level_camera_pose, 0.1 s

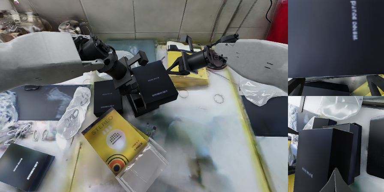R 93 454 368, -76 64 14, 64 68 35, 0. L -48 469 326, 45 88 14, 30 0 -95, 89. Camera 639, -1 87 49, 100 1 0
R523613342424564514564568535000 L488617332545588514530500405089

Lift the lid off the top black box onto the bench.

R529614335423562514563570533000 L498616327548587511525499403089
